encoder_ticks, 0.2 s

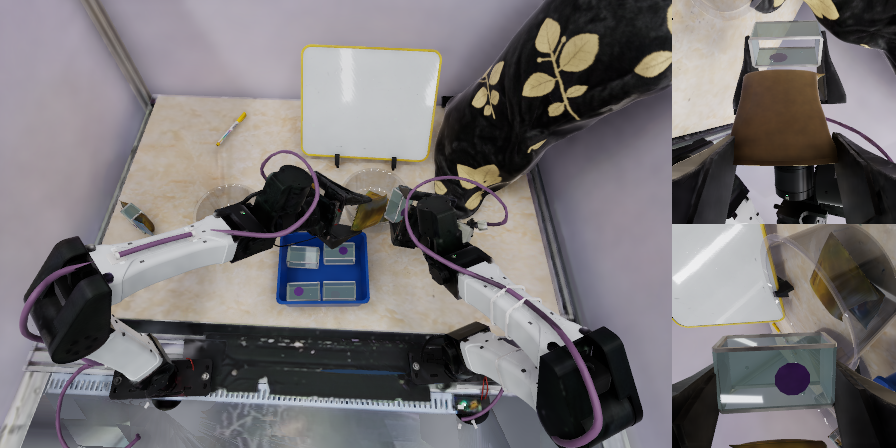R joints 19 58 25 0 16 114, 319 -209 142, 84 1 -54, -53 24 -81, 75. L joints -52 92 63 -1 5 -102, 263 -107 206, 46 -73 -51, 48 -28 83, 68. Camera -123 -47 864, 49 -2 -87, -5 -100 0
2270,2707,2333,2043,2229,3343,75,1461,3099,2764,2037,2105,891,68

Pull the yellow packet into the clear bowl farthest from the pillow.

2289,2728,2365,2016,2231,3272,35,1477,3063,2759,1969,2077,937,65
